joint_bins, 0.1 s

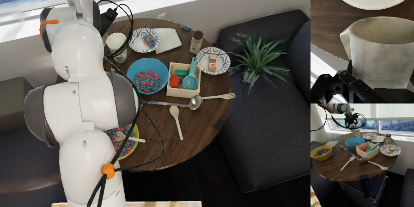R joints 5 36 9 -83 -1 137 -51, 771 179 86, 26 14 -95, -86 48 -17, 80. Camera 51 -113 861, 45 1 -89, 1 -100 0

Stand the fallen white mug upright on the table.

129 125 127 131 125 122 129 118
